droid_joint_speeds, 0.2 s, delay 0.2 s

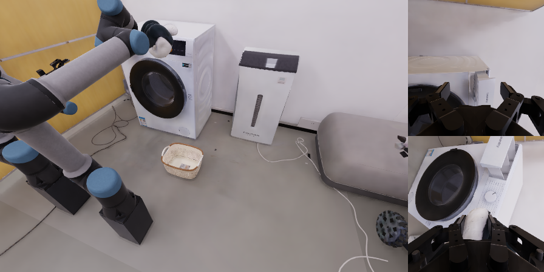R joints -190 -99 88 -130 -65 -119, 592 -117 900, 77 28 -58, 47 36 80, 37. L joints -178 -81 135 -242 -97 -91, 519 375 710, 99 -8 14, -14 1 99, 85. Camera -239 -771 1142, 69 25 -68, 34 -94 0

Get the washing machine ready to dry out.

[0.05, 0.28, -0.34, -0.03, 0.02, 0.04, 0.99, 0.00, 0.00, 0.00, 0.00, 0.00, 0.00, 0.00]
